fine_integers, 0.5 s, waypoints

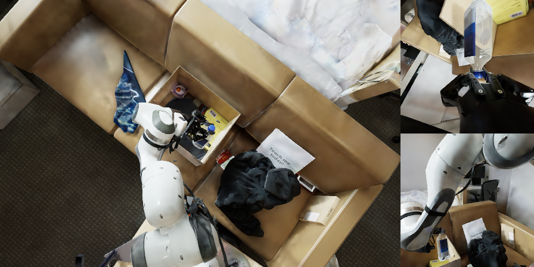R 523 306 402, 35 -74 -57, 76 58 -29, 30. Camera 411 292 1505, 6 4 -100, 55 -83 0
52341,30650,40155,8574,21393,-8196,2983

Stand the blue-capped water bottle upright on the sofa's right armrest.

49798,28841,47254,8785,19760,-7491,0
